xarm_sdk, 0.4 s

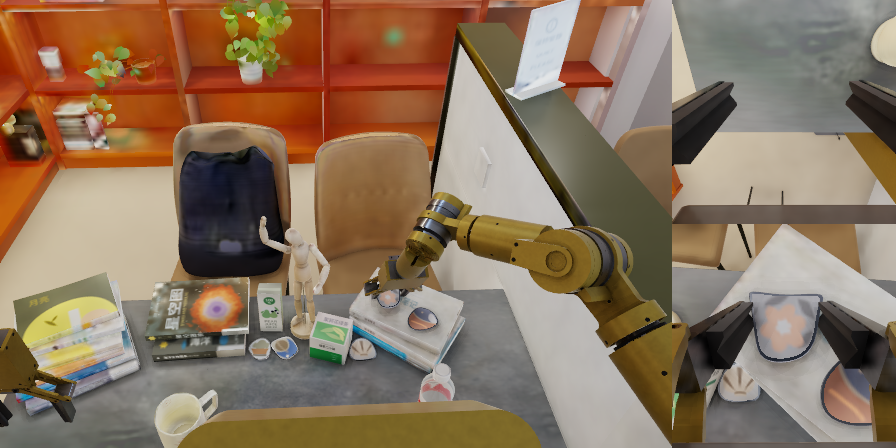R 693 -157 109, 50 3 -86, 7 -100 0, 56. L 357 482 191, 2 -2 -100, 2 -100 2, 91. Camera -111 15 1014, 76 -4 -65, -5 -100 1
right.set_servo_cartesian([693.5, -156.8, 108.9, 179.7, -30.1, 4.4])
right.set_gripper_position(523)
left.set_servo_cartesian([356.6, 481.7, 191.3, 179.0, -0.9, 1.3])
left.set_gripper_position(850)

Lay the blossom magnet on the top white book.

right.set_servo_cartesian([693.9, -157.9, 99.1, 179.9, -30.5, 4.6])
right.set_gripper_position(443)
left.set_servo_cartesian([356.6, 481.7, 191.3, 179.1, -0.9, 1.4])
